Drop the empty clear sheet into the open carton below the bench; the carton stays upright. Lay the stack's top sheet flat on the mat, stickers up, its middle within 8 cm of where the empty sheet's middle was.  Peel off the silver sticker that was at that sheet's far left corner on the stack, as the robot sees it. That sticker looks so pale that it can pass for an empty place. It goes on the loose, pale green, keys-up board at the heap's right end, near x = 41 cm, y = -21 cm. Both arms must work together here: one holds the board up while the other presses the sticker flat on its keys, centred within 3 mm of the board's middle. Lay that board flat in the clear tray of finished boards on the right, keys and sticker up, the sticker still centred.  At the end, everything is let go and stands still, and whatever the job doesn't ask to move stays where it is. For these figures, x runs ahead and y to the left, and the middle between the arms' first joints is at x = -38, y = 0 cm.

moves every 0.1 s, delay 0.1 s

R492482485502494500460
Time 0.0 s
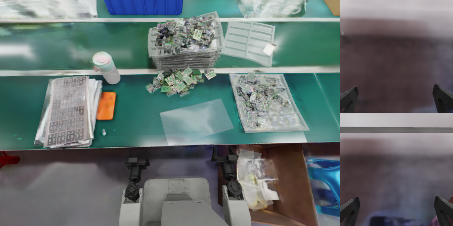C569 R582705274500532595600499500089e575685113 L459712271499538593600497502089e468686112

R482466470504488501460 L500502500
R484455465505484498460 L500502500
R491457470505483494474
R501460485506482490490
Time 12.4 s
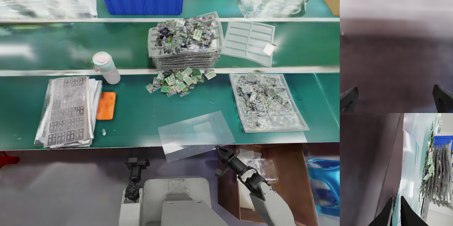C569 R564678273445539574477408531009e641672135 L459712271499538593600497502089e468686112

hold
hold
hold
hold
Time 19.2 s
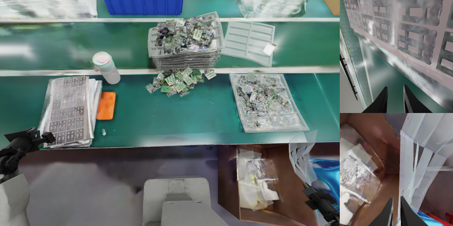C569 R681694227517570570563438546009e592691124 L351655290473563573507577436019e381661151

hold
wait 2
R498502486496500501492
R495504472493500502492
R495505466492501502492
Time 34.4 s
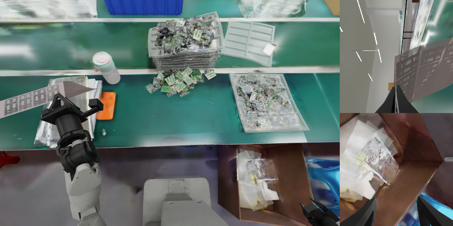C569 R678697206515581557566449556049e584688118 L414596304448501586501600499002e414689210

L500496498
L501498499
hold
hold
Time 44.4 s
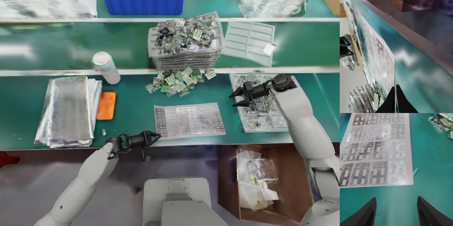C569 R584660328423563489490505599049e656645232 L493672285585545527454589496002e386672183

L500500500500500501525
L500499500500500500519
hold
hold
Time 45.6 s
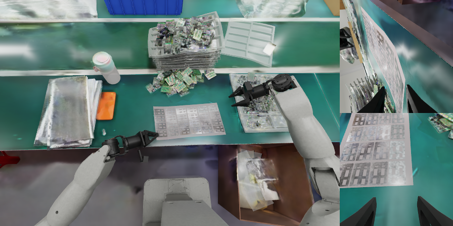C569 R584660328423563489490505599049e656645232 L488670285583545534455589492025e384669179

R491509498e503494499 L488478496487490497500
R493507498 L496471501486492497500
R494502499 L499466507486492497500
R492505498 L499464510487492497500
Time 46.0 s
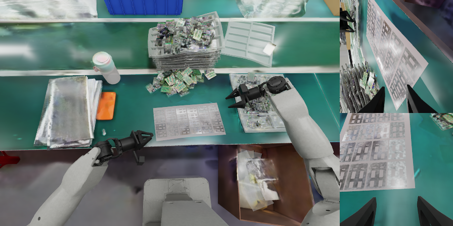C569 R581664328423563489490506599049e657644232 L483662284580548536462587468025e377661179

R490508497 L496466515487493497500
R490510497e501498500 L495469519487493496500
R489511496e501498500 L493473523487494496500
R494505497 L493481519493496498500
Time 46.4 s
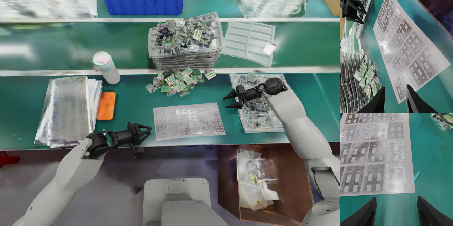C569 R578667327423563489491506599049e657644232 L482650288579551534471580447025e376658188

R496500500 L493482519492496498500
R497500500 L496489513493497498500
R495503498 L495486519492497497500
R494505498 L492485523491496498500
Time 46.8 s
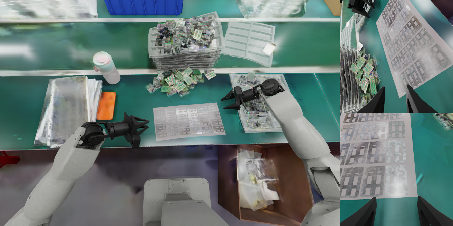C569 R577668327423563489491505599049e656644232 L480646294579553531476573436025e377657197

R493506498 L492485524491496497500
R494505497 L496487515497497498500
R495505497e502497500 L497491511497498498500
R496505497e502496500 L497495510495498499500
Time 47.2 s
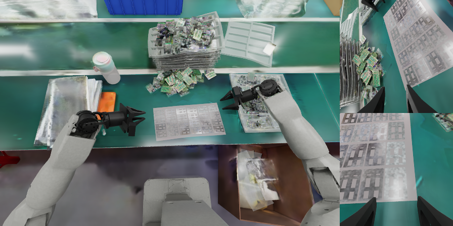C569 R575670327423563490491505599049e656645232 L477641302579554530481567428025e379657204

R497502498 L497494511495499499500
R499497501 L497491511497499499500
R499498500 L498493508497499498500
R498500499 L498495507497499499500
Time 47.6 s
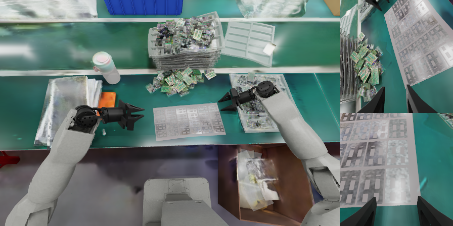C569 R574672326423563489490506599049e656644232 L475639305579555528483563424025e380657208

R497501499 L499496506497499499500
R497501498 L498495507497499499500
R497501498 L499495505
R498501498 L499497504
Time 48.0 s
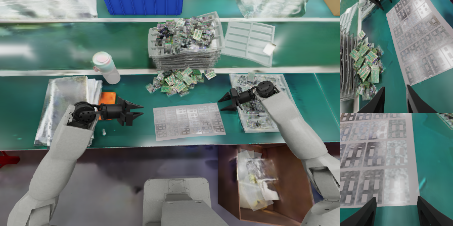C569 R573671327423563489490505599049e656644232 L475638308579555527485559421025e381657210

hold
hold
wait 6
R494505499500499502500
R490509499499499504500
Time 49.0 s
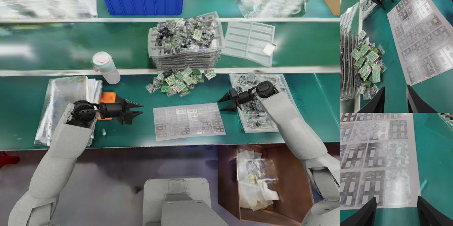C569 R573672326423563489490505599049e656644232 L474638308579555527486559421025e381657211

R490509498499500504500
R492510499
R495509499499500502500
R495507500
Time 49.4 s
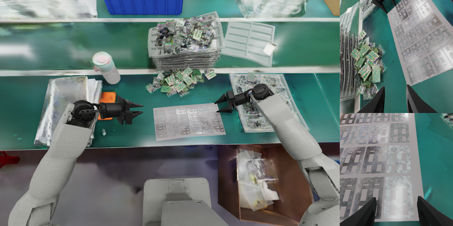C569 R569675325420559488489505599049e655647232 L474638308579555527486559421025e381657211

R497507500
R499508500
R501506501
R501507501
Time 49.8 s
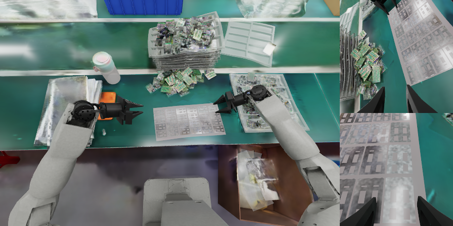C569 R568676325420558488489505599049e654648232 L474638308579555527486559421025e381657211

R500508501
R500508501
R501507500
R501507500
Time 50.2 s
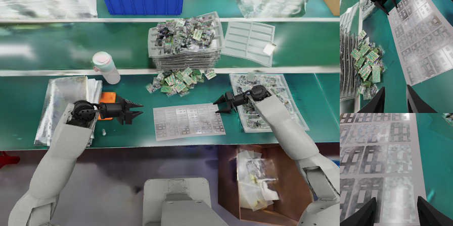C569 R568677325419558488488505599049e654648232 L474638308579555527486559421025e382657211

R501507500
R501507500
R501507500
R501507500
R501507500
R501507500498500499481 L512499508496497500534
R501507500498500499481 L525498517493495499534
R501507502498501499490 L533494523494495498521
R501507501499501498494 L523491516497497498500
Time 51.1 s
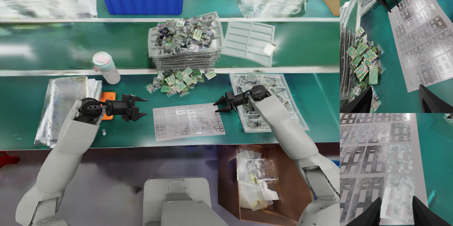C569 R568677325419557487487506599037e654649232 L480639312578557526489553416057e385659217

R502507501499501498493 L520492517497497499500
R502507501499501498493 L523495520494495500500
R502507501 L529496524493494500500
R502507501 L524492515496497499500
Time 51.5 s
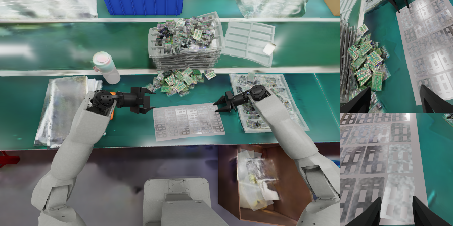C569 R568677325419557486488506599037e654649232 L489639320577559526495546411059e393660228

R501507501499501498504 L522493515497497499500
R501507501 L524496520494495499500
R502507501499501498490 L529498525493494499500
R502507501 L525494515496497499500
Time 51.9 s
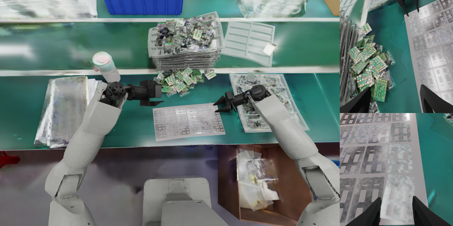C569 R568677325419557486488506599037e654649232 L498638327576560526501538408059e401661238

R502504501499501498504 L523495515497496499500
R502501501 L524499520495494499500
R502499501 L528500525494492500500
R502499501 L526499514496496499500
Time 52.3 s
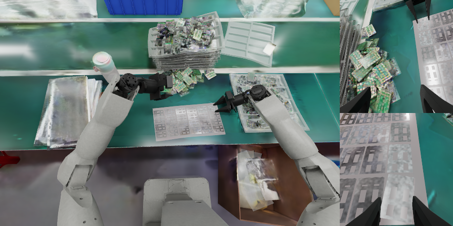C569 R568677325419557486488507599037e654649233 L508638334574561527508531405059e411661246

R501493501 L524499513497496499500
R501487500 L525502518495493499500
R501483501 L529506523494491500500
R501485501 L526503513496495499500
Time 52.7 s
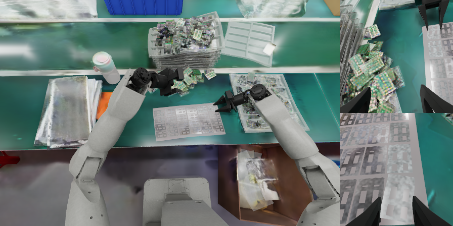C569 R568676325420558486489508599037e654648233 L517639341572563529517524404059e420661253

R502482502 L526504511497495500500
R502477503 L526507516496492500500
R502471504 L528508522495490500500
R502476504 L525505512496494499500
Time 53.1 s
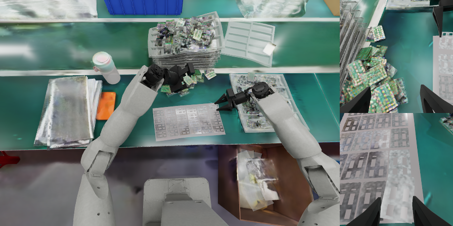C569 R568671326420559486489508599037e654646234 L527642347569565532526519405059e431662258

R505477510 L526506511497495500500
R508476516501501501500 L526508517497494499500
R506481514 L516505514497493500500
R504479515e499488510 L523505510495493501500e456427529
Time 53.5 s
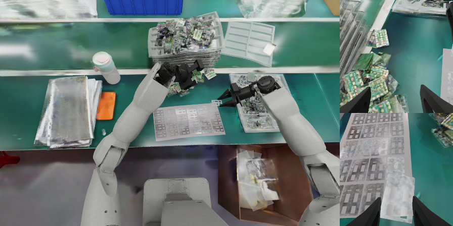C569 R570663329420558487489507599037e654644236 L536645354567566534533515407059e441663261

R503484511e500488508 L522507504495494500500e437415531
R507478518502502500500 L520517513492491503500e438407537
R510472523502503501500 L505511538494482504500e458412536
R512471527 L506517546492479504500e479423534
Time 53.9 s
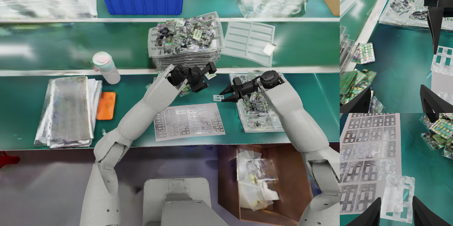C569 R572658334419558489491507599037e653641239 L549646351570565531531511406059e442656265

R506478520 L508521537492482504500e491438527
R505478519502501501500 L513525536493485503500e507454522
R507475521501502501500 L515526536495489503500e519469517
R510474525 L516520534498492502500
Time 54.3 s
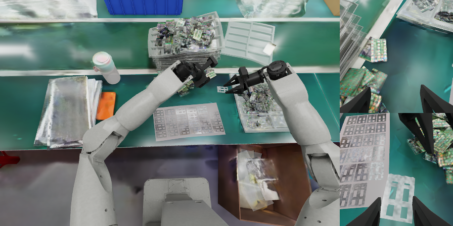C569 R575651342419558491493506600037e650638245 L553654362562570536546505411059e439641273

R507478520e496483514 L516507520500497499500
R501485510e501485507 L515511509e512491505
R501490503 L509514509e508489505
R502492501 L503514513
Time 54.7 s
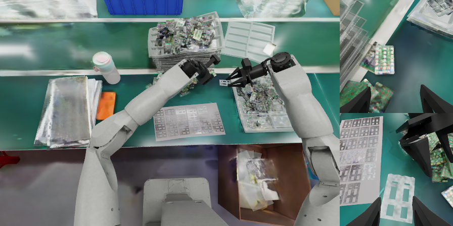C569 R577646348419558492494506600037e648634249 L559661368561570536548503413059e447637276

R502495500 L503504514
R501496500 L503504510
R501496500 L505506505e504490504
R501496500e505491498 L506507503e503489504
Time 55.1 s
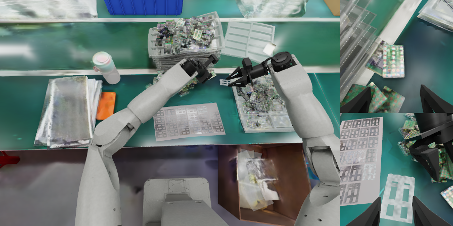C569 R577646348419557492494506600037e648633249 L559665373561570537550503413059e449635277

R501497500e506490498 L503502506
R502495501 L501498509
R501496501 L502502506
R499502499 L502504503
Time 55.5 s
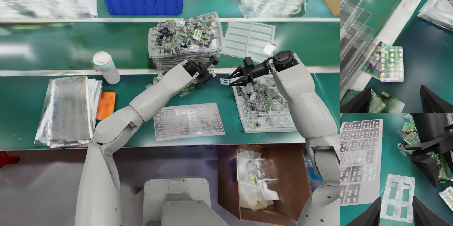C569 R577644349418557493495505600037e649631249 L561667375560570537550503413059e451633278

R499504499 L502502501e500493502
R499502499 Le499492502
L498498502
L497494504
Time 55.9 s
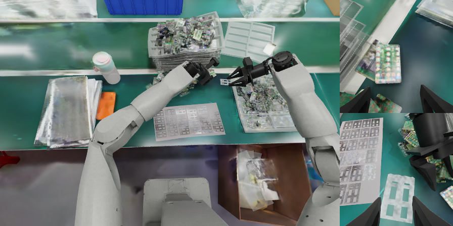C569 R577645348418557492494506600037e649631249 L562669374561571536549503413059e451631279

L498497503
hold
hold
hold
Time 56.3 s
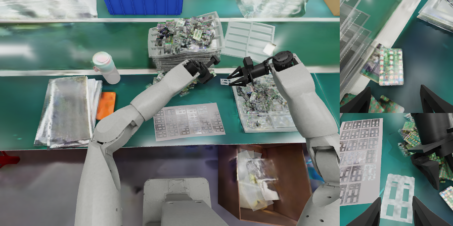C569 R577644348418557492494505600037e649631249 L562667375561570537549503413059e451631279

hold
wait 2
L501502502501499501500
L503504503
L503505503
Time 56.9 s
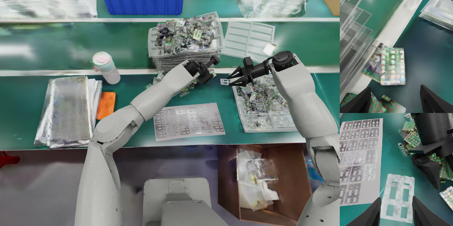C569 R577644348418557492494506600037e649631249 L562668375560570538550504413059e451631279

L505506502501500501500
L506506502e505494502
L505506501e504493502
L504503503501499501500
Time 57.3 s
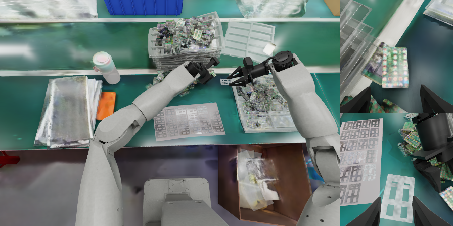C569 R577644348418557492494505600037e649631249 L563671377559571539550506414059e453631279

L504499506
L504502504501499500500
L505504502501500501500
L505506502502500501500e505496502
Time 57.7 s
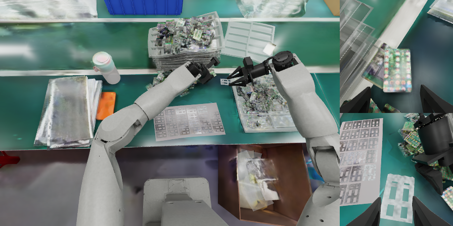C569 R577644348418557492494505600037e649631249 L563672378558571541552507415059e455630279

L504505502
L503505501
L503503503
L502503502
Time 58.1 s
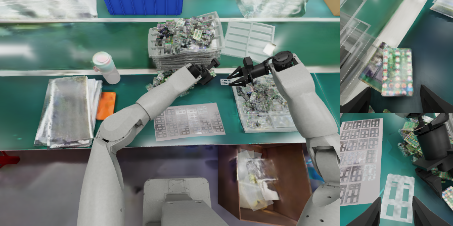C569 R577644348418557492494505600037e649631249 L564675379557571542552509415059e456629280

L502505500
L502507498
L502507499
L501508498e501498501
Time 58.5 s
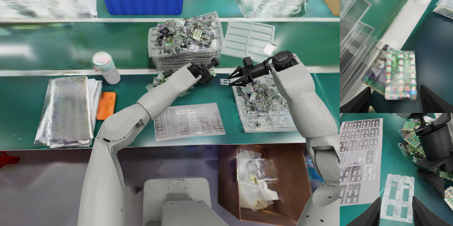C569 R577644348418557492494505600037e649631249 L564675380557570543552510415059e457629280

L501508498e501498501
L501505498
L500505499
L500506499
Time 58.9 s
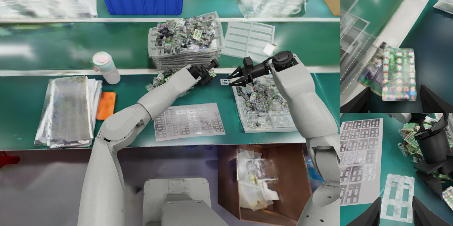C569 R577644348418557492494505600037e649631249 L565677380557570543552510415059e457629280

L500507499
L500508499
L500509499
L500510498
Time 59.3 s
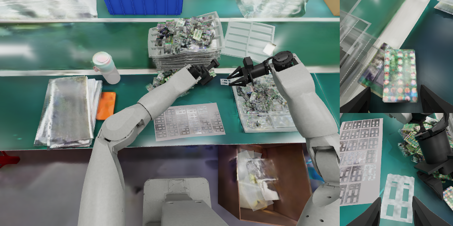C569 R577644348418557492494505600037e649631249 L565677381558569544552510415059e457629280

L499512497
L500500500500500500500
hold
hold
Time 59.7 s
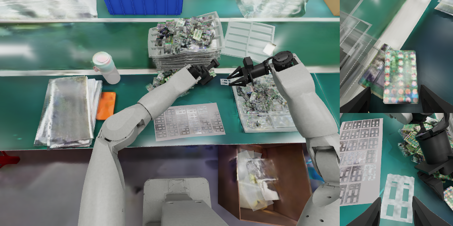C569 R577644348418557492494505600037e649631249 L565677381558569544552510415059e458629280

hold
L500502499
L500502499498500501500
L500504499
L500505500
L500506500
L500507500
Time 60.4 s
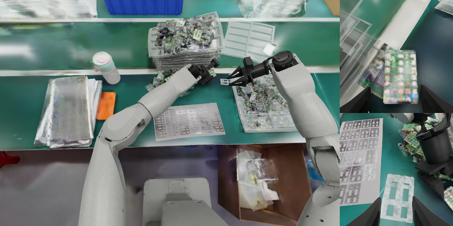C569 R577644348418557492494505600037e649631249 L565677381558570543552509415059e458629280

L500500500
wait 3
L500504500
L499506500
L500505500
L500504500
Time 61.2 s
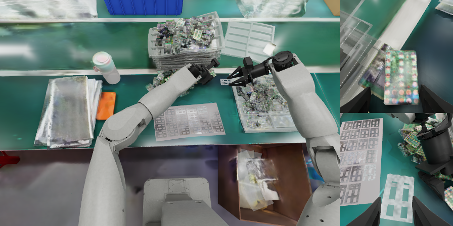C569 R577644348418557492494505600037e649631249 L565677381558570542552509415059e459629280

L500505500
L500505500
L500505500
L500504499
L500505499
L500505499
L500504499
L500504499
L499504499500500500471
L499504499500500500471
L501504497499500500483
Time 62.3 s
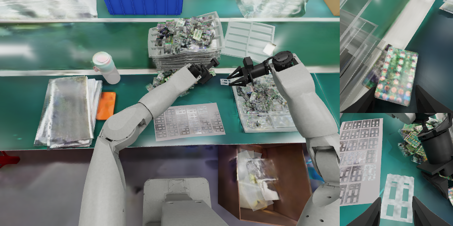C569 R577644348418557492494505600037e649631249 L565677382557569544553510416045e459629280

L501504497499500500489
L501504497499500500489
L500504497499500500489
L500504497
L501504497
L501504497
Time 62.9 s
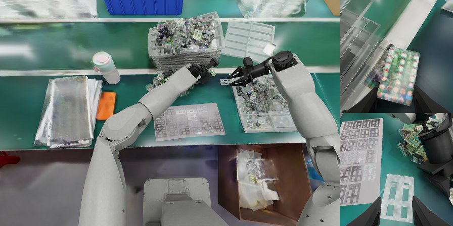C569 R577644348418557492494505600037e649631249 L564677383557569545553511416042e459629280

L501504497
L501504497
L500504497
L501504497
L500504497
L500498497
L501492497
L495482494
L490471493
L485462491500502498490
Re504493499 L479456494
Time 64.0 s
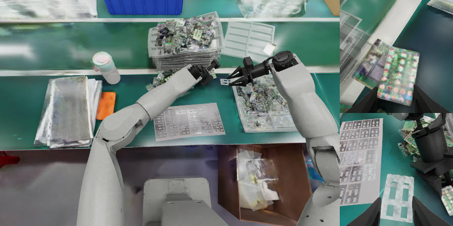C569 R577644348418557492494505600037e650630249 L564675377557572541551508414042e455628280

Re504492498 L482463500502500499490
R502497501 L486470492501504499490
R501495502 L491473479499508500490
L495474475499509500490
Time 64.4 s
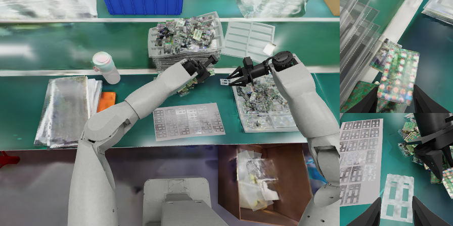C569 R577644348418557492494505600037e650629249 L558665373559571538548507412042e445623280

R500504500504499499500 L492475477499509500490e478476499
R501504500507498499500 L492473477499510499490e478475499
R502502499507498499500 L492471478500509499490
R502501500504500499500e505494496 L495475489502505499490
